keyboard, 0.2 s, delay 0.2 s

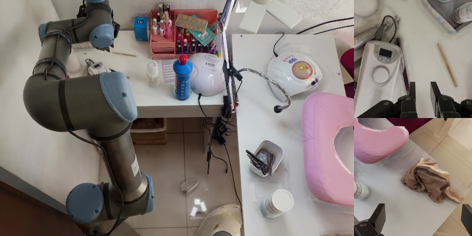R 464 822 -31, 35 88 31, 68 -1 -73, 88. L -268 1106 809, -5 100 7, 57 -2 82, 20. Camera 1240, 0 91 41, 100 0 0

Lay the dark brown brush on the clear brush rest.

L> d4 f10 s7 k2 q2 l2 x1
